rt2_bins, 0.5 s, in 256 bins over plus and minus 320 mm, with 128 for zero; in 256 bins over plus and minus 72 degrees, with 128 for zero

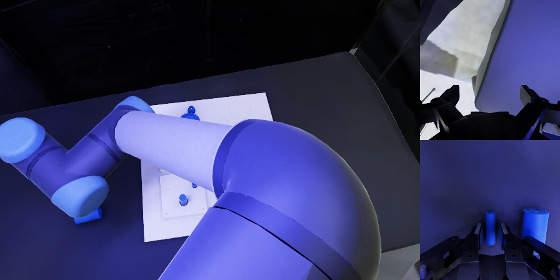R 434 247 27, 0 -1 -100, -100 2 0, 24. L 277 571 152, 0 0 -100, 30 -95 0, 85. Camera 146 8 748, 43 -12 -90, -26 -97 1

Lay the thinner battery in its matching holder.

0 127 124 138 128 128 133 254 128 128 128 128 128 128 0
